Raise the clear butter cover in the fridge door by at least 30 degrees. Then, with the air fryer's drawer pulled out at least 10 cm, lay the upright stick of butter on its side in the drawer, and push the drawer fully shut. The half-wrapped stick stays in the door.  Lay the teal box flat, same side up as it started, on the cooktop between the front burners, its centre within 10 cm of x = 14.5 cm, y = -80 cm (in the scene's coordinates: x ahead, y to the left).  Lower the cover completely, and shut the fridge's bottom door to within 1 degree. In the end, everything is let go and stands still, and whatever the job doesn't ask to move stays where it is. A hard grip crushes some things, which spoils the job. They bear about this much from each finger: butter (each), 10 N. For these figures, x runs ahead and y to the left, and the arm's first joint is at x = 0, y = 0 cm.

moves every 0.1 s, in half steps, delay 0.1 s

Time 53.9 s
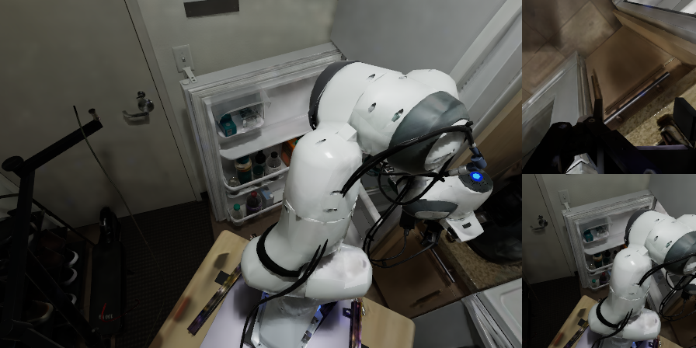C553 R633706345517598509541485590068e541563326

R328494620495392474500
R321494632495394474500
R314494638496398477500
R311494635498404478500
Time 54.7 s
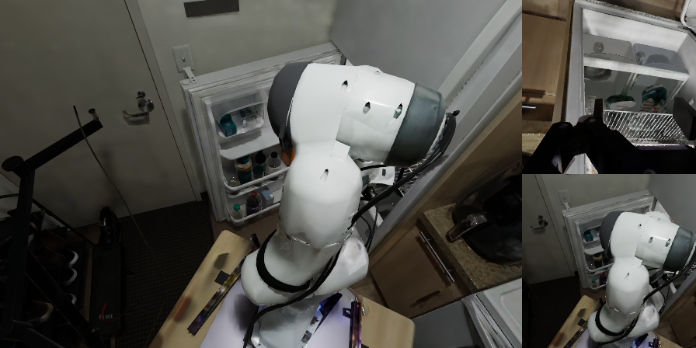C553 R585703389527592528446490584068e528559321

R312496601502426486500
R316498598502428484500
R318498597502430484500
R319500599502432484500
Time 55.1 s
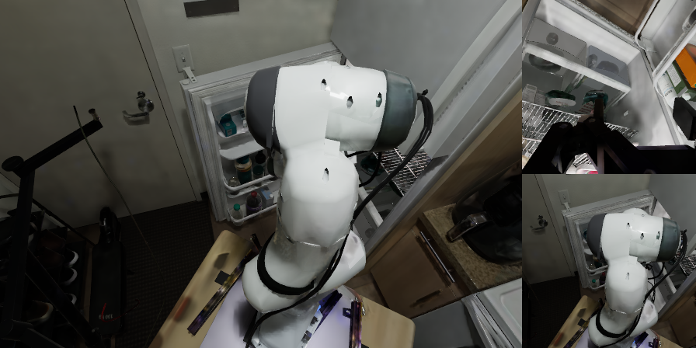C553 R557702407520590539422491561068e521560324

R317500598504432484500
R318502597506432485500
R317504594508432486500
R317504589510432487500
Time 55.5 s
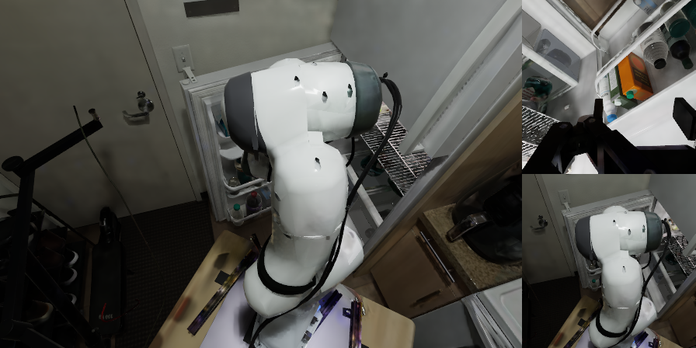C553 R529700423511587547406493534068e513563328

R315504589512432487500
R312504590513430490500
R317506589517426494500
R321506589521424496500
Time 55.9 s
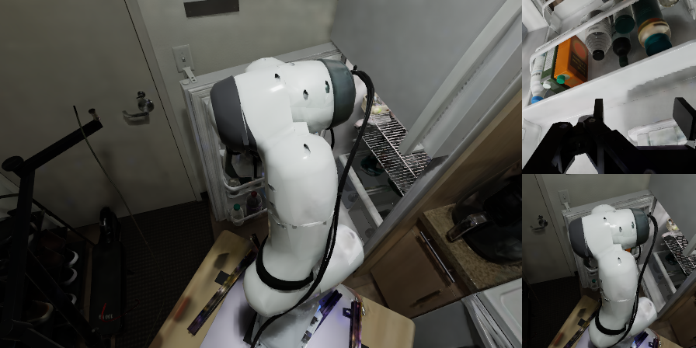C553 R500699437497584555400496501068e508567335

R354510577522426498500
R380512566522430500500
R414514547517442500500
R437512533514454502500
